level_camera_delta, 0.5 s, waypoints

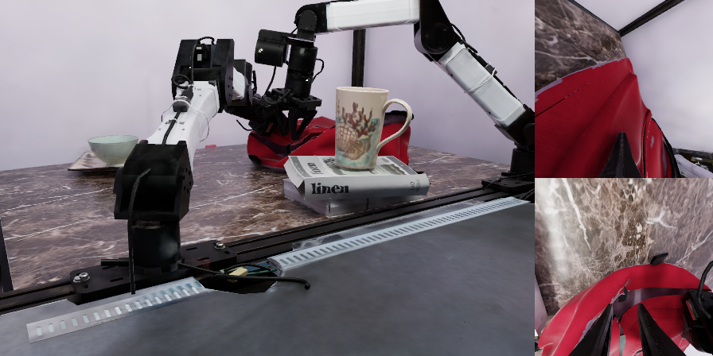R 51 170 1065, -14 97 17, -61 -22 76, 33. L 53 169 1237, 72 33 60, 48 -87 -10, 0. Camera 269, 0 25 97, 100 1 0

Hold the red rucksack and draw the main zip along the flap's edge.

R500494500500500501501 L499512497496499501500
